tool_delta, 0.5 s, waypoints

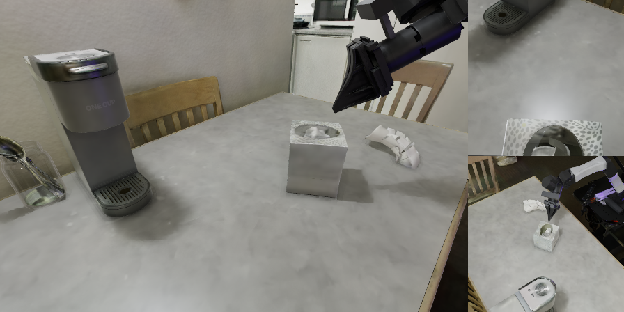R 200 173 455, -83 54 14, 19 2 98, 0. Camera 360, -2 52 85, 100 4 0

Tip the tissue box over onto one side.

R477508558495499503500
